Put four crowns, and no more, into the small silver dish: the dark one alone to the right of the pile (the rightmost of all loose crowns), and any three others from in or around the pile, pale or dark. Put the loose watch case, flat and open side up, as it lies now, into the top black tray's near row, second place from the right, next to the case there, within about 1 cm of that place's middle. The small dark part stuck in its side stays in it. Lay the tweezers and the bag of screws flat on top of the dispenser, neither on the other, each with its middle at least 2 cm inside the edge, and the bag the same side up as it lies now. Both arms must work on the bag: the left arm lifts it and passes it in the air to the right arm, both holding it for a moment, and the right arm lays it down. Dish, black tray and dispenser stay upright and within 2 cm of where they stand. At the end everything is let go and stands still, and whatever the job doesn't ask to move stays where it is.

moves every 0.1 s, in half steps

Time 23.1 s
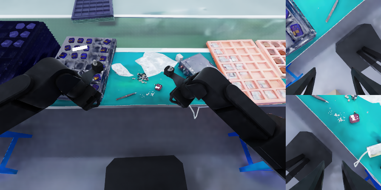C559 R529607310474594523567500574031e605583256 L453598303510599514580500440063e383555253

B520497500
B520497500
B520497500
B521497500
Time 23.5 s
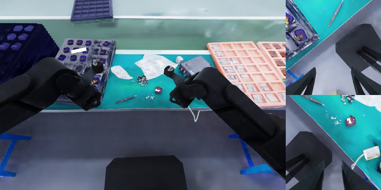C561 R531612309474594523567500574031e607589255 L455604302510599514580500439063e384561253

B521497500
B521497500
B520497500
B520497500
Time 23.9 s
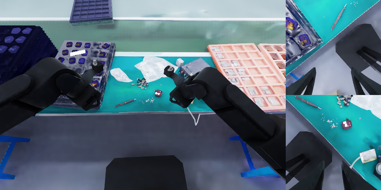C560 R531612309475594524569500573031e606589253 L455603303510599514578500438063e383560255

B520497500
B520497500
B520497500
B520497500
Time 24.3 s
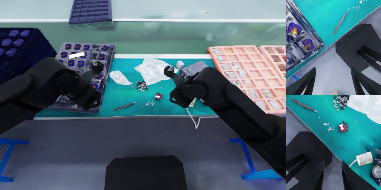C560 R530613310474594523568500573031e605589254 L453604304510599514579500438063e382561255

B520497500
B521496500
B521496500
B521496500
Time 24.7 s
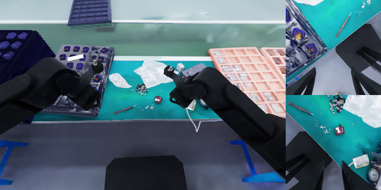C559 R533612312474594523568500573031e608588257 L456603305510599514579500439063e385560257

B521497500
B520497500
B520497500
B520497500
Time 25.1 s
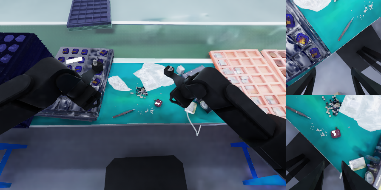C560 R529612310474594523567500574031e605589256 L453604302510599514580500440063e382561253

B520497500
B520497500
B520497500
B520497500
